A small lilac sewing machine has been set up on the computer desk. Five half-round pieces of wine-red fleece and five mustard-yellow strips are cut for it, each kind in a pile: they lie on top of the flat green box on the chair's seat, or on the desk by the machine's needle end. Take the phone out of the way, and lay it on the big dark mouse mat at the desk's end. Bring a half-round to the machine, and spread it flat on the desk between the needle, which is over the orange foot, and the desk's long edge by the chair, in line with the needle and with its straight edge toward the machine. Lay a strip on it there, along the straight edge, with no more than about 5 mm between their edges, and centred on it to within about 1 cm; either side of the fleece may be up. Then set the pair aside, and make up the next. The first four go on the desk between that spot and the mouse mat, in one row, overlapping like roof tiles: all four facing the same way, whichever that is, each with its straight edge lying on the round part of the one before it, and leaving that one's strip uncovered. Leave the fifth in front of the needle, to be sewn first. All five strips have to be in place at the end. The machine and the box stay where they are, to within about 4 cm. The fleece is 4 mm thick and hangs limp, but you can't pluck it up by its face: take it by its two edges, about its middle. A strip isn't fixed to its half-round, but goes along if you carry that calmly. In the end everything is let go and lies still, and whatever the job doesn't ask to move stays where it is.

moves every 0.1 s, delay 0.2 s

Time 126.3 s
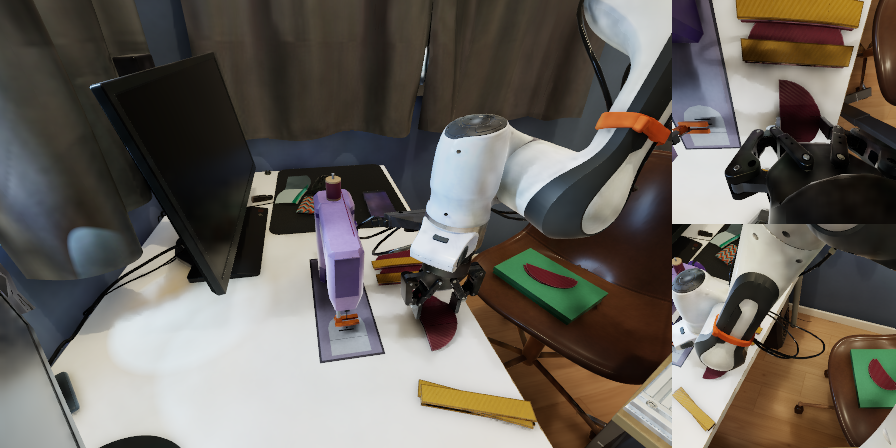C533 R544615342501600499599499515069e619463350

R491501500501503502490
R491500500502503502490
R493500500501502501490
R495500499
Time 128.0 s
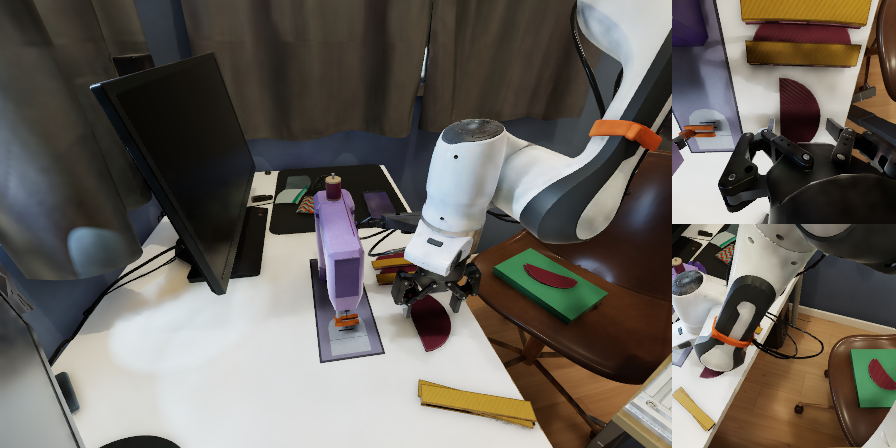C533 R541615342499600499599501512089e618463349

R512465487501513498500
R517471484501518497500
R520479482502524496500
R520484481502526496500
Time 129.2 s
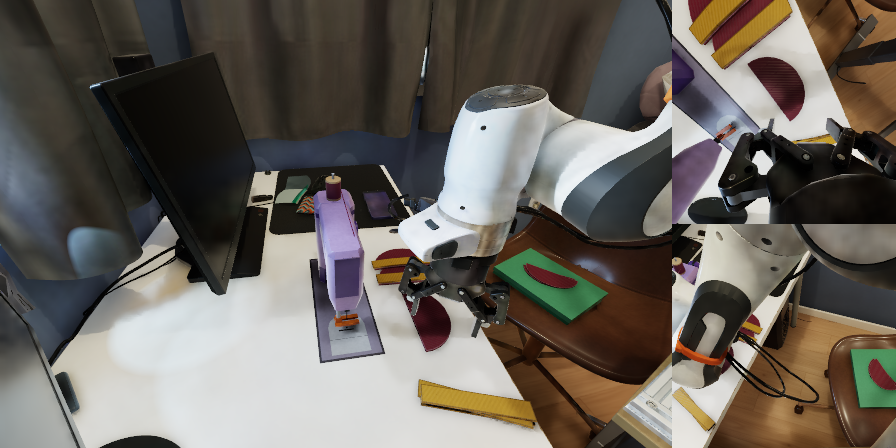C533 R542604326499600498586500449089e621455337

R514492482501529499500
R514492482501529499500
R513493482501529499500
R513493482502529500500
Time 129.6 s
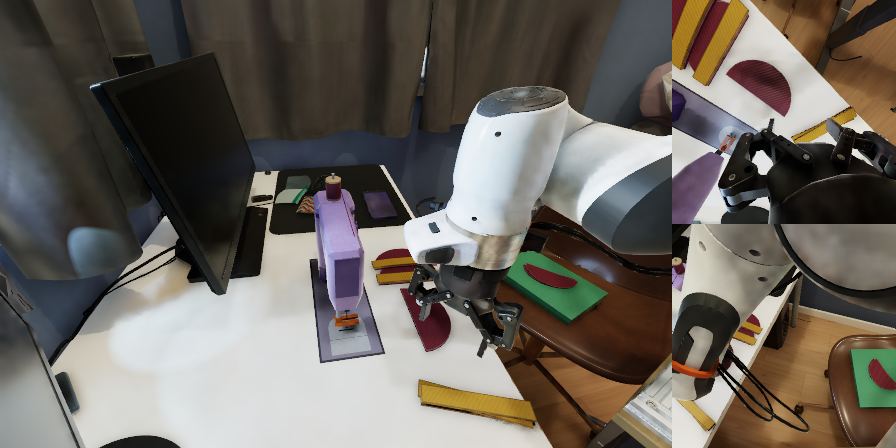C533 R543603319500600499565499424089e621453332

R512493482502529500500
R513493482501529500500
R513494482501529500500
R512495483501529500500
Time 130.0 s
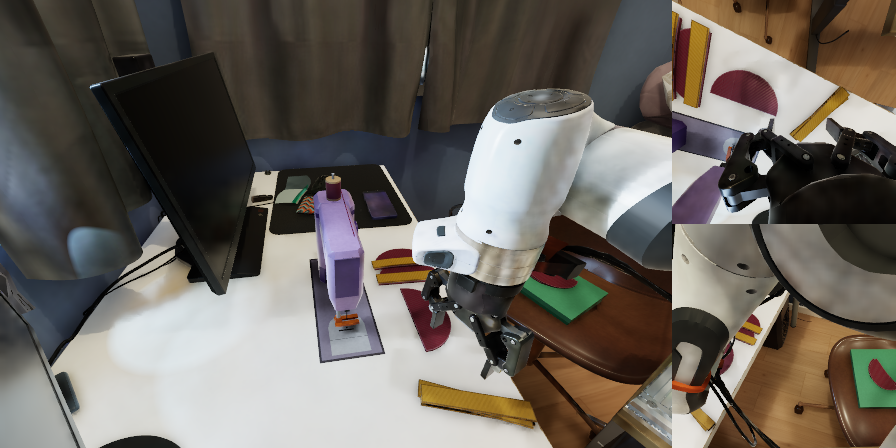C533 R544603313500600499544499410089e621453328

R512497483501529500500
R512499483501529500500
R512502484501529500500
R512504485501529499500
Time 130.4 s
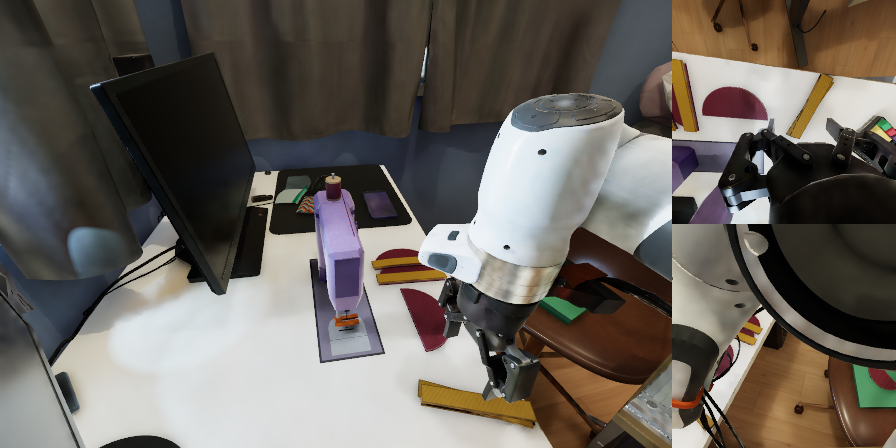C533 R545603307500600499516499401089e620452325

R512510488501524499500
R510513491500519499500
R509516494500514500500
R508516496500510500500
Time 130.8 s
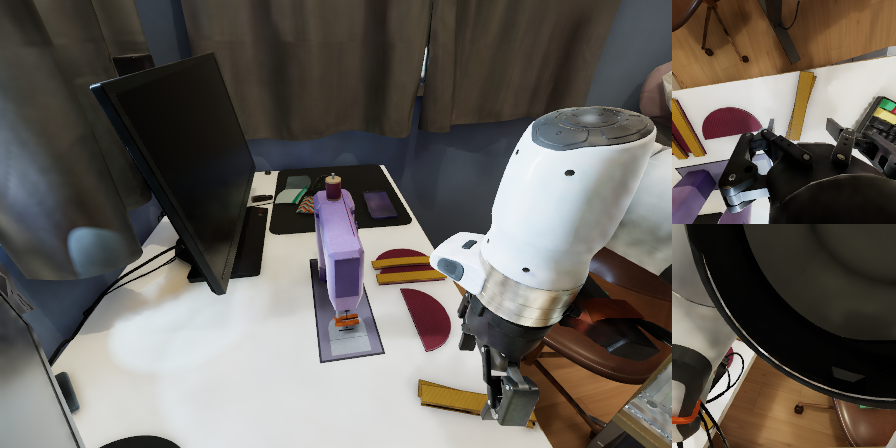C533 R546606303500600500490500401089e618453322

R507515499500506499500
R507513500500503499500
R505512501
R504511501
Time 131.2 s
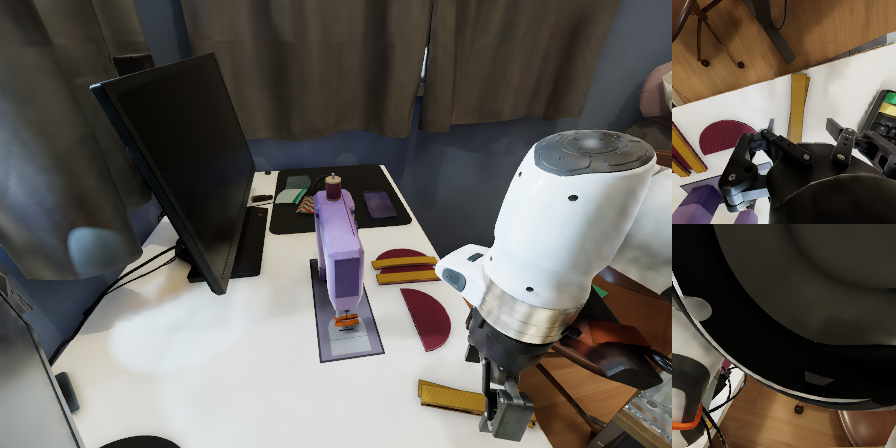C533 R547610302500600499483499401089e616455321

R503511501
R503509501
R502506501
R501503501
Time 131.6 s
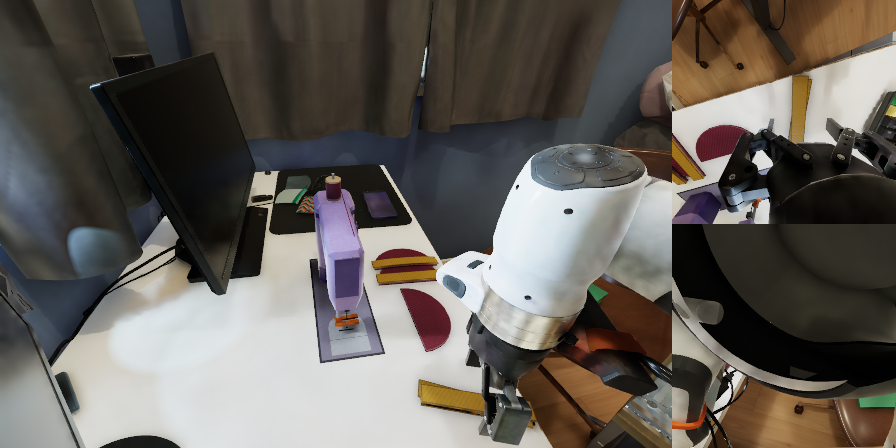C533 R548612302500600499483499401089e614456322

hold
hold
hold
hold
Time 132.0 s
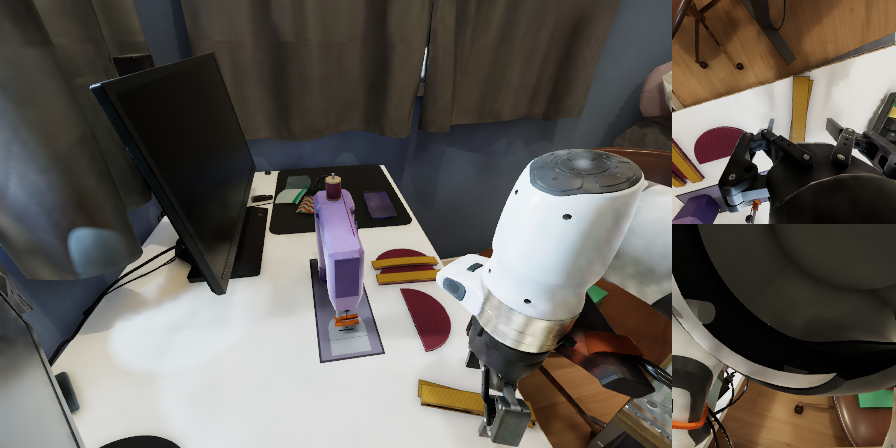C533 R548613302500600499483499401089e614456322

hold
hold
R501501500500500500460
R500501500500500500460
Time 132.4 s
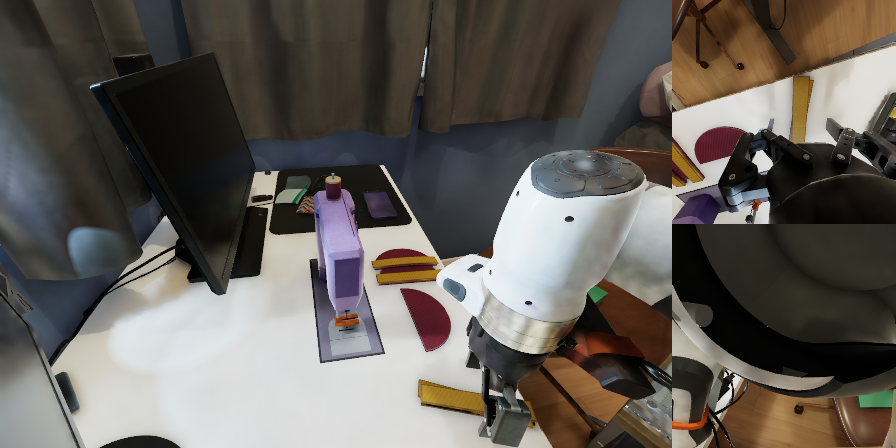C533 R548613302500600500483500401089e614456322

R500500500500500500460
R500500500500500500460
R500500500500500500460
R500500500500500500462
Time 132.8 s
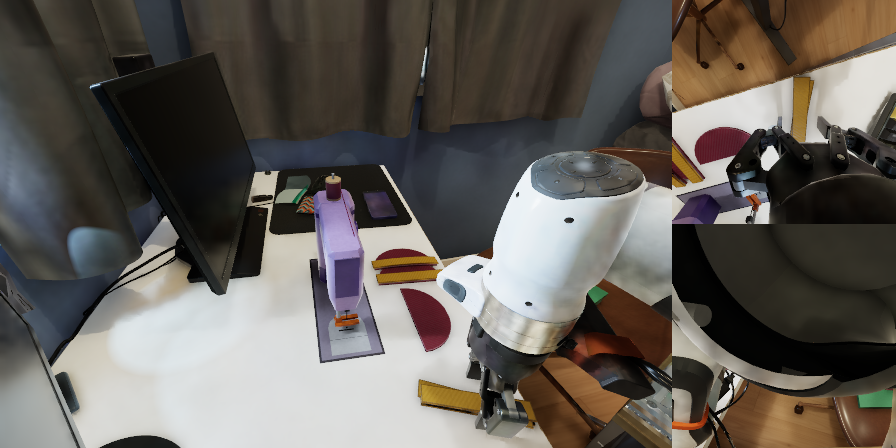C533 R548613302500600500483500401054e613456322

R500500500500500500473
R500500500500500500483
R500500500500500500491
R500500500500500500491
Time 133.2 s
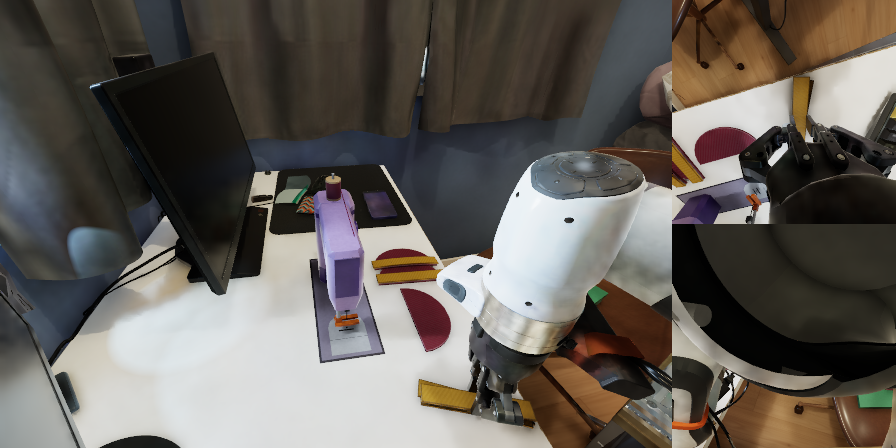C533 R548613302500600500483500401025e613456322

R500500500500500500491
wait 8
R500490500
R500480500
R500465501500503500490
R502451503500506499490
R503447511501512499490
